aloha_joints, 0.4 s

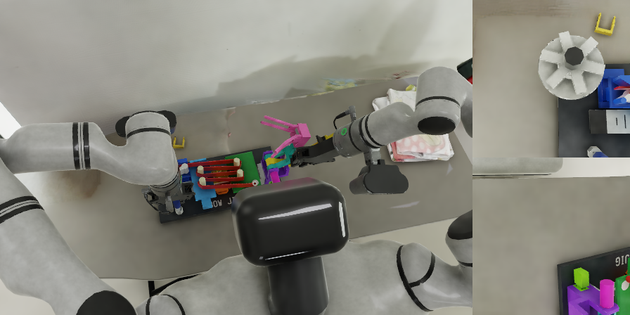R joints 33 64 -107 -127 79 73 -111, 297 -121 127, 27 41 -87, 0 90 43, 13. L joints -78 -62 145 120 95 76 -273, 276 147 99, 18 1 -98, 2 -100 0, 22. Camera -61 85 870, 47 -9 -88, -20 -98 0
[-1.366, -1.082, 2.533, 2.098, 1.650, 1.329, -4.763, 0.36, 0.573, 1.120, -1.868, -2.221, 1.383, 1.268, -1.935, 0.21]

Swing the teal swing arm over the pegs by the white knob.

[-1.366, -1.082, 2.533, 2.098, 1.650, 1.329, -4.763, 0.37, 0.871, 1.165, -1.947, -2.230, 1.363, 1.416, -1.693, 0.00]
